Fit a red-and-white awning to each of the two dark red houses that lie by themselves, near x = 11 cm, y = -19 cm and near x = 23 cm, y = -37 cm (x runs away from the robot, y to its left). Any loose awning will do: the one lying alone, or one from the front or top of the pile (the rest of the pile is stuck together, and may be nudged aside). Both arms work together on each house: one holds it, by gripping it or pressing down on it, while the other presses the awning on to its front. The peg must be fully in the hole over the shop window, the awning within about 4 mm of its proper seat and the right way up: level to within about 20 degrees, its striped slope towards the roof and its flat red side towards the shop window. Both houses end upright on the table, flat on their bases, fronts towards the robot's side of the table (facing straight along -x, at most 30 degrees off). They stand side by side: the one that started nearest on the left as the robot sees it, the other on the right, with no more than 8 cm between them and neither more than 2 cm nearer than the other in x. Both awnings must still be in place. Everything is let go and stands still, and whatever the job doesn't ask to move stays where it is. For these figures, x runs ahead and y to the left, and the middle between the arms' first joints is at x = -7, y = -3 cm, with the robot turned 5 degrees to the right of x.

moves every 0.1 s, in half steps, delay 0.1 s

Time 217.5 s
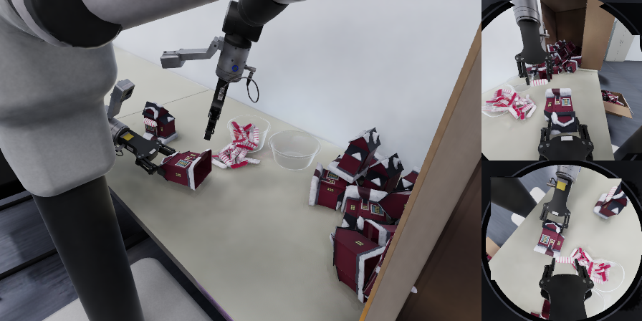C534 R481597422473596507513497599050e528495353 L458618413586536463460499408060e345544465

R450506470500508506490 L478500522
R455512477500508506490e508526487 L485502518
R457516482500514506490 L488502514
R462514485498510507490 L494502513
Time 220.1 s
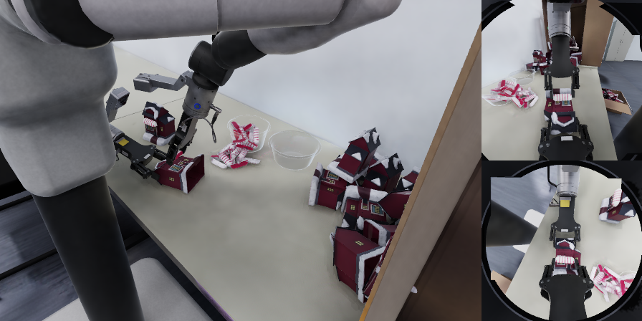C534 R461611414464592514538501592050e530511351 L454624417586536464461500408060e344545464

R488512510
R492510507
R497508503
R499510504
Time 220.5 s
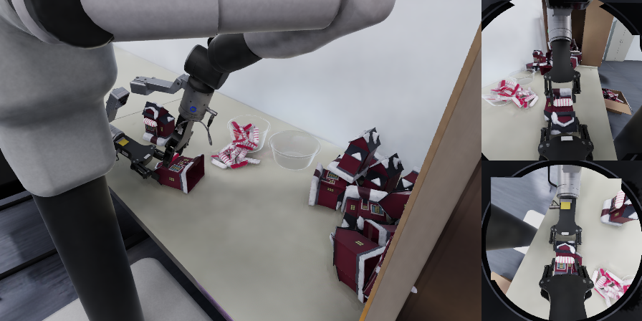C534 R460613415464592514538501592050e530513353 L454624417586536464461500408060e344545464

R499512504
R501512502
R498510501
R498510501
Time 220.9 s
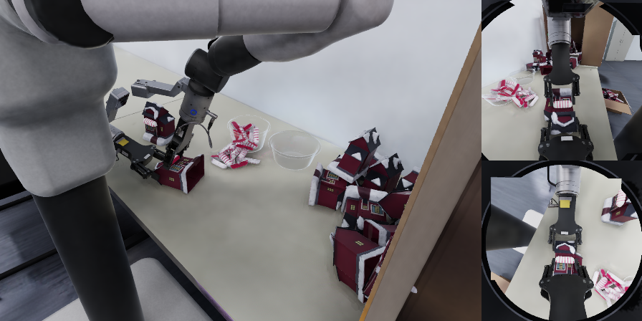C534 R460615415465592514539500592050e530514353 L454625417586536464461500408060e344545464

R501510502
R498508501
R498506501
R498506501
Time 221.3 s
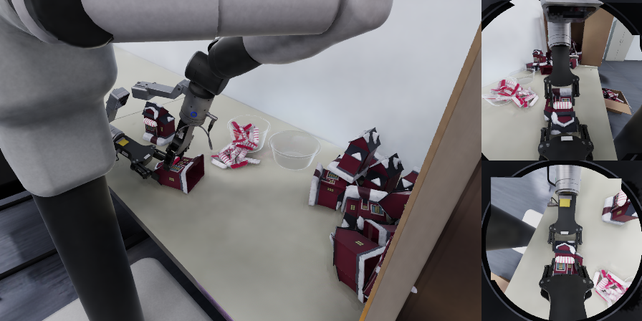C534 R460616416465592514539500592050e529514354 L454625417586536464461500408060e344545464

R498506501
R498504501
R498504501
R498504501
R498504501
R498504501
R498502501499498498515
R498500501499498498515
R504494499500500500511
R508488499
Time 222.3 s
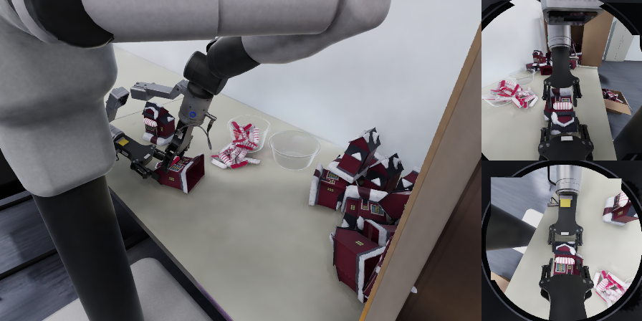C534 R460616415465593514538500592063e529513354 L454624417586536463461499408060e344545464

R511474496497504499500
R513462496496508495500
R516454499498510492500
R518452498498512492500
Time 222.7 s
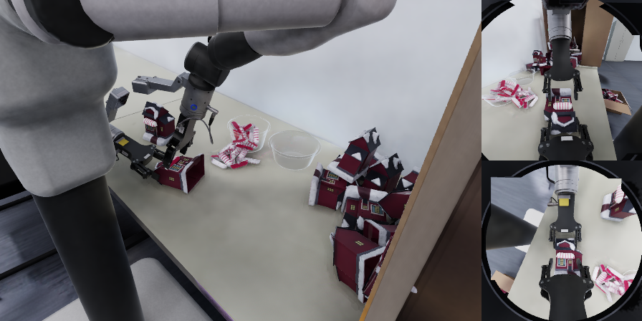C534 R462610414468594513543502590063e530510351 L454624417586536463461499408060e344545464

R526456502496512493500 L501486502
R533460506496512493500 L501472502
R546464513498512492500 L500462506511508503490
R554464517498512492500 L499464509525516507490
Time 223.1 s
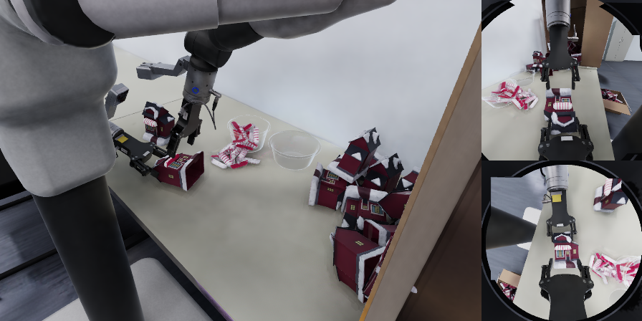C534 R468603414474596511550503586063e530505348 L454621417584539462459501409060e343542465

R564466522496512493500 L500464515530522509490
R567466525496512493500 L501466516530522509490
R571470526497512490500e499484490 L503468524530522507490
R568474522497514490500e499488492 L501468523530522507490
